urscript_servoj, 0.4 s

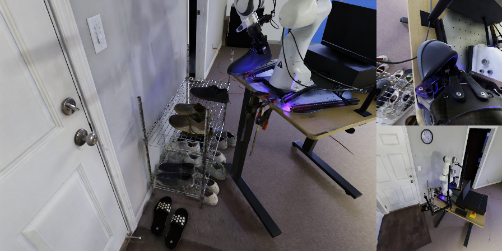R joints -80 3 -9 -152 -20 121 -74, -63 -269 110, -31 50 -81, 7 86 50, 5. Camera 827 752 570, -29 -73 -62, -93 37 0
servoj([-1.3951, 0.0559, -0.1573, -2.6603, -0.3470, 2.1163, -1.2950])
rq_move(239)

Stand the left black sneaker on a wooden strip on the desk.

servoj([-1.3952, 0.1255, -0.1577, -2.6591, -0.3492, 2.1828, -1.2762])
rq_move(255)
